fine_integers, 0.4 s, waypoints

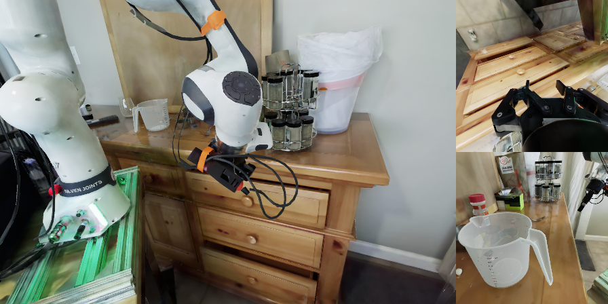R 374 -39 -10, 5 57 -82, -57 69 44, 70. Camera 217 -590 350, 25 85 -46, 94 -32 -10
37359,-3924,-1048,-8204,26779,8163,7016

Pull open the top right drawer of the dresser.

41824,-4743,-14223,-8600,24677,9343,7011
